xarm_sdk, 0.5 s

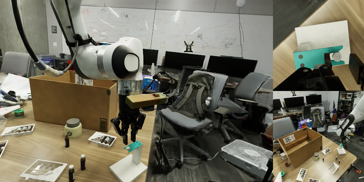R 444 -216 146, -10 -11 -99, -75 67 1, 26. Camera 27 -302 449, 95 17 -27, 20 -97 9
arm.set_servo_cartesian([444.0, -215.9, 145.6, 179.7, -8.6, -131.8])
arm.set_gripper_position(268)

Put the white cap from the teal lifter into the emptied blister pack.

arm.set_servo_cartesian([443.7, -212.6, 147.6, 179.9, -7.8, -131.3])
arm.set_gripper_position(276)
